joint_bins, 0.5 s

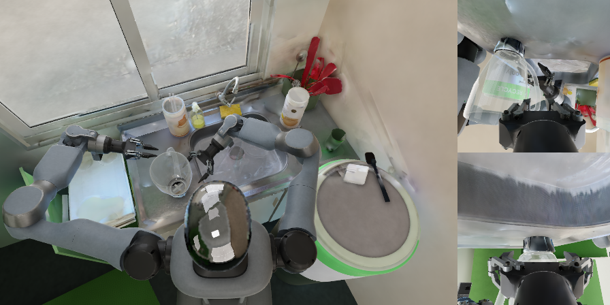R joints -152 -75 93 66 -103 -21 76, 362 140 43, -65 67 -36, -73 -68 4, 103. L joints 116 19 -63 -77 91 12 -87, 417 272 157, -4 -96 -28, 99 1 -17, 32. Camera -103 -16 1119, 47 -1 -88, -2 -100 1

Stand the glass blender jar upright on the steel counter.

128 128 128 128 128 128 128 254 128 128 128 128 128 128 128 80
